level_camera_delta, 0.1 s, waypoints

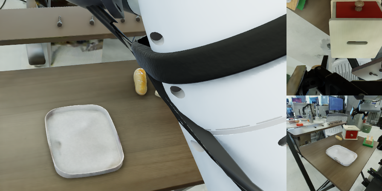R 220 484 811, 24 85 47, -89 0 45, 89. Camera 690, 9 63 77, 99 -15 0

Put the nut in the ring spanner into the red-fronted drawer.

done
